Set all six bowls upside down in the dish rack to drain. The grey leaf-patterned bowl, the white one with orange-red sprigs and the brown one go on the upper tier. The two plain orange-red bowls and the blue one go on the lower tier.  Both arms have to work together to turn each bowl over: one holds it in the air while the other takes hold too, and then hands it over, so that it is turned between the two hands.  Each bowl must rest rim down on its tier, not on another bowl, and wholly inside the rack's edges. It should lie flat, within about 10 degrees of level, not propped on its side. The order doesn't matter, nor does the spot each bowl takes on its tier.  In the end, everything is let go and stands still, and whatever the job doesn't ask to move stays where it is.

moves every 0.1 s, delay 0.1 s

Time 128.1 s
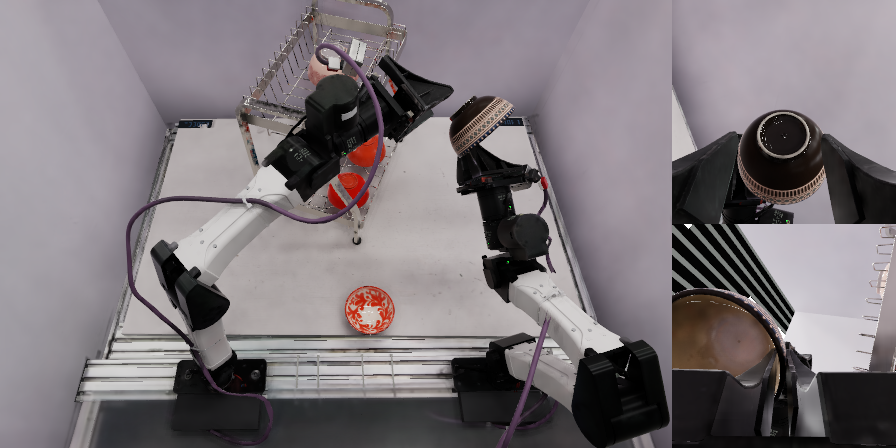C560 R555640376483454587459584536008 L540622380576499565524408470070

hold
hold
hold
hold
hold
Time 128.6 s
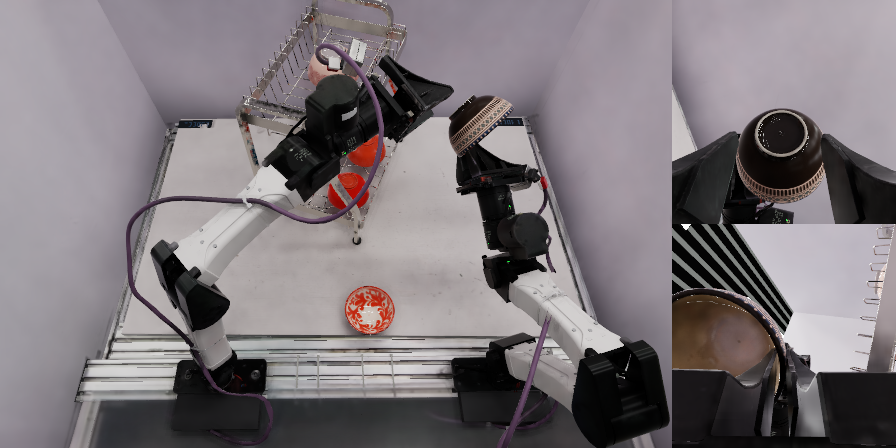C560 R555640377483455588460584535008 L540622380576499565524408470070

hold
hold
hold
hold
L505499501500501501515
L511500502500502501515
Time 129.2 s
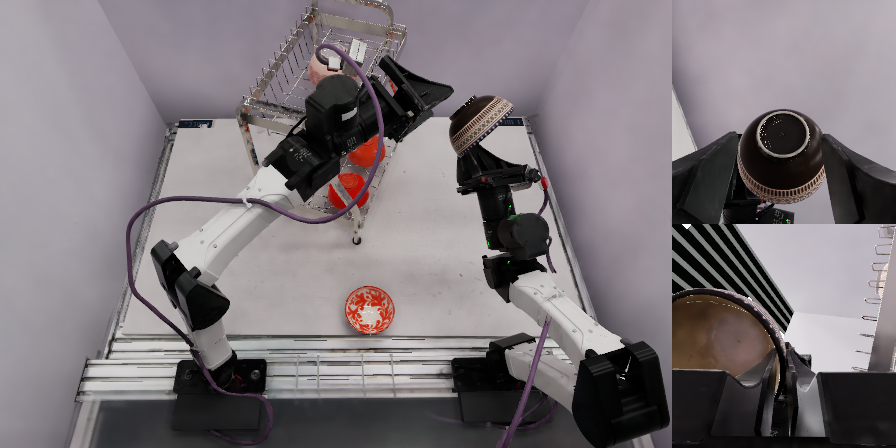C560 R555640376483455588459584536008 L540622380576499565524408470072

L517501502500502501511
L519503500
L517504499500502502500
L513501499
L508498501
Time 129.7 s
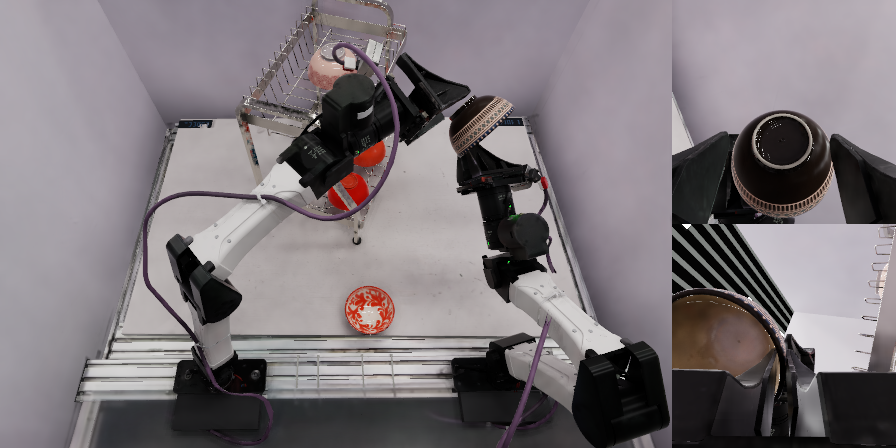C560 R555640376483455588459584536008 L546623380577500563524408470084

L506499501
L506500499
L507501499
L508500499
L505499501
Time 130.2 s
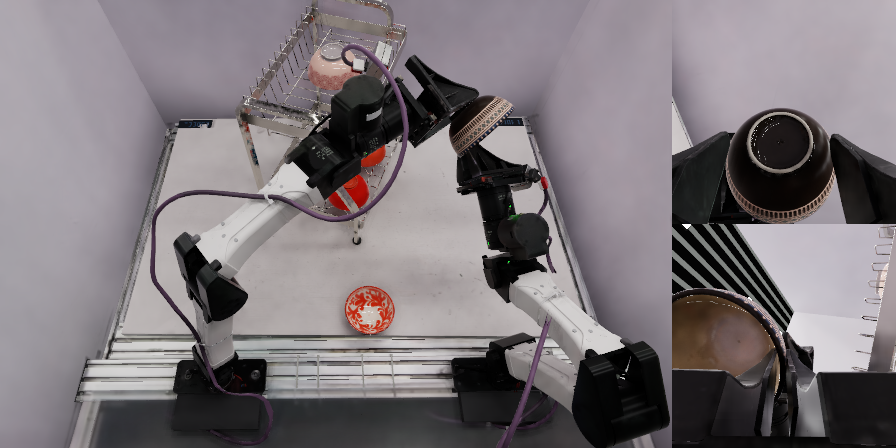C560 R555640376483455588459584536008 L549624379578501562524408470084

L502497502
L499496503
L498495503
L499495502
L499495502
L499495502
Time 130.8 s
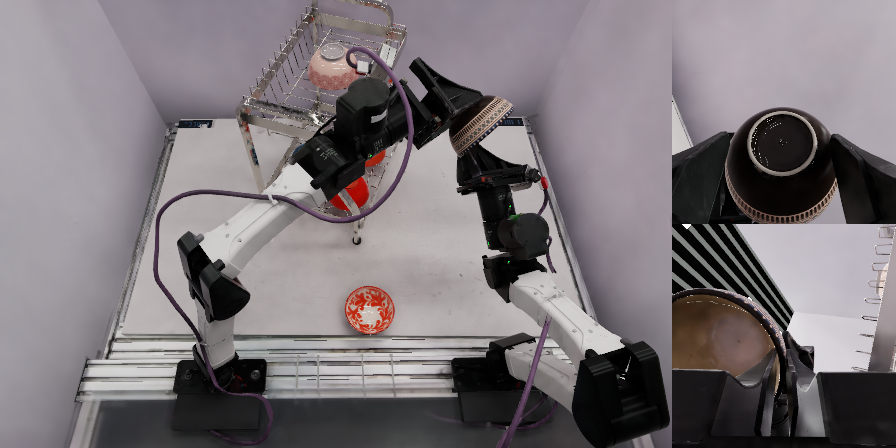C560 R555640376483455588459584536008 L551625379578501562524408471084

L499497502
hold
hold
hold
L500501501500501501460
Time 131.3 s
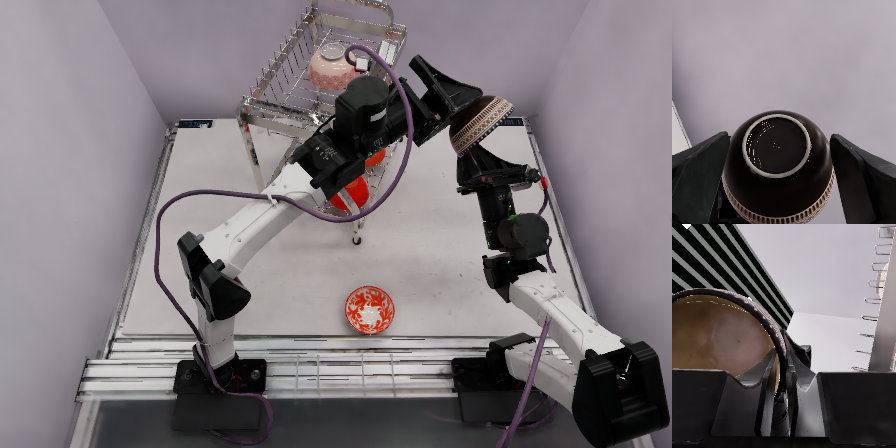C560 R555640376483455588459584536008 L550624379578500563525408469084

L500500500500501501460
L499499500500501500464
L500501499500501501485
L499501499500501500485
L500501498500501500485
